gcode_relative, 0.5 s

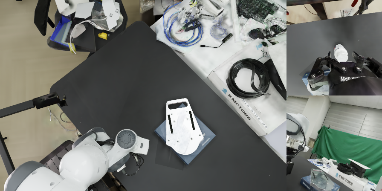R 368 84 78, -2 1 -100, 11 99 1, 88. Camera 352 -33 1354, 18 21 -96, 76 -65 0

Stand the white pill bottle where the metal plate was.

G91 G1 X-0.8 Y0.0 Z-9.0 A0.0 B0.0 C0.0 S84.3
